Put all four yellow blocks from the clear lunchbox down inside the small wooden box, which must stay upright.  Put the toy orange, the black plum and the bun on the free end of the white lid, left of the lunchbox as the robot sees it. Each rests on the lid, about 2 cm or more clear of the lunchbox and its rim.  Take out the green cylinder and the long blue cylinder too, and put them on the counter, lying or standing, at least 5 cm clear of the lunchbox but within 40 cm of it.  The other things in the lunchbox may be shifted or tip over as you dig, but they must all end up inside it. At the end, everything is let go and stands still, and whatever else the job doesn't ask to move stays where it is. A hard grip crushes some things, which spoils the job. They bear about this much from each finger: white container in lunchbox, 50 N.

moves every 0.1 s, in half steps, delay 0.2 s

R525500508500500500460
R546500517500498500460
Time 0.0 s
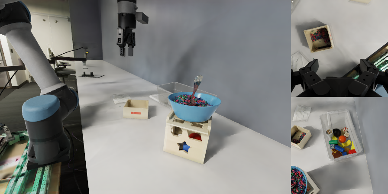C518 R481508414500600501474501404085

R594500535499496501460
R623502545499494501475
R652502554499494501489
R654502556499494501500
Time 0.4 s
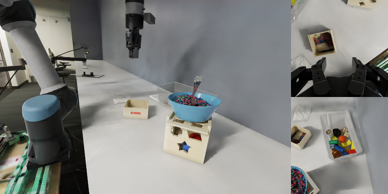C518 R492508418500600501475501403049

R657502558499494501500
R655504557499492501500
R655504557499492501500
R655504557497492503500
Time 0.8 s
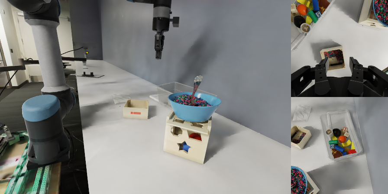C518 R521508428499600500479500402043

R655506557497494503500
R656508556499494504500
R645536553500494503500
R635564550500494503500
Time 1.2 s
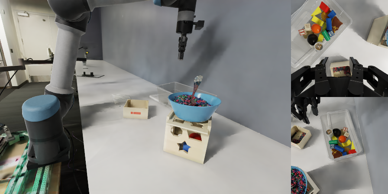C518 R546508437498600499483499401043

R591616535
R558644522
R517668507
R503668503
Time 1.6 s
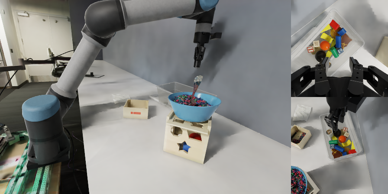C518 R571521446497600499486499401043

R493656499
R491638498
R496596499
R494570498
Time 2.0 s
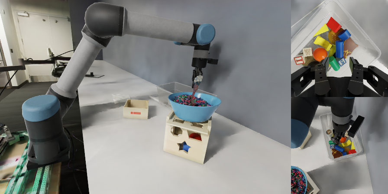C518 R573548447497600499486499401043

R497534500
R496518499
R497508500
R496506499
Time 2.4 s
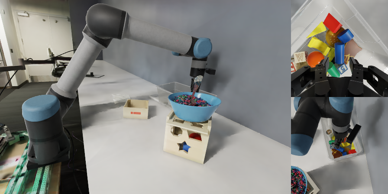C518 R572561447497600499486499401043

R497506500
R497506500
R499504499
hold
hold
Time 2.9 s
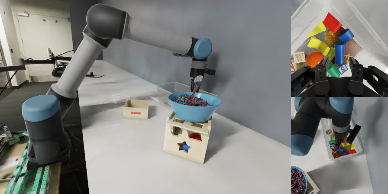C518 R572561447497600499486499401043

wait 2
R494520500
R492538501499500499500
R492560501
R494566500
R497558500
